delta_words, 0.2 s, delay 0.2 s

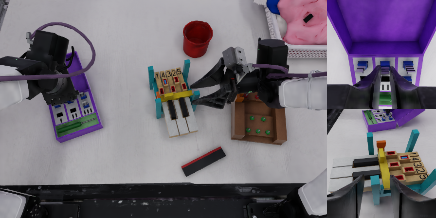R 90 592 302, -100 6 -8, -8 -1 100, 39. L -260 641 312, -17 89 41, 93 1 37, 13. Camera 699, 1 92 40, 100 -1 0

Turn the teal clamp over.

R down 4 tipright 1 open 1 L down 3 away 1 tipaway 0 close 13
